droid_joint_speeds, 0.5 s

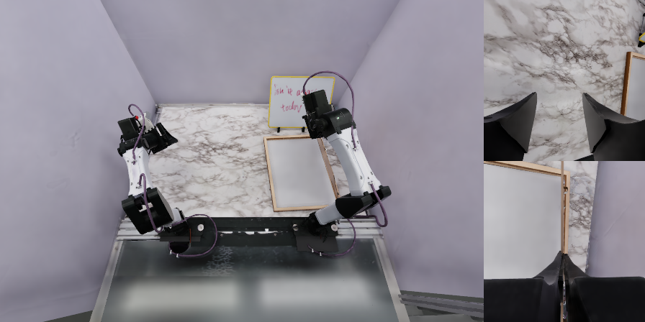R joints 22 85 106 -76 31 -2, 315 -275 320, 64 -29 -71, 7 -90 43, 2. L joints 25 75 67 -38 35 -10, 333 353 214, 75 -27 -61, 13 -84 52, 59. Camera -187 38 959, 49 -1 -87, 0 -100 1

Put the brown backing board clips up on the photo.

[0.00, -0.01, 0.00, 0.00, 0.00, 0.00, 1.00, -0.06, -0.12, -0.14, 0.35, 0.41, -0.69, 0.31]
